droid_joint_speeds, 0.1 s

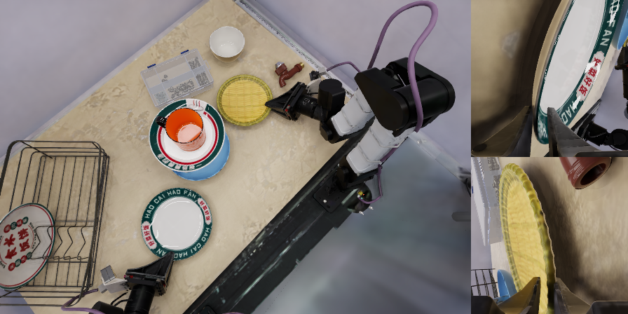R joints -24 103 10 65 -31 67, 320 -323 26, 90 16 -40, -37 -20 -91, 13. L joints 13 72 7 9 49 -42, 197 204 24, 53 -65 -55, 35 -42 84, 13. Camera 139 -1 767, 18 -16 -97, -69 -72 -1

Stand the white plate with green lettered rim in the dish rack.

[0.00, 0.01, 0.01, -0.04, 0.00, 0.01, 1.00, 0.01, 0.02, 0.00, 0.02, 0.02, -0.01, 1.00]
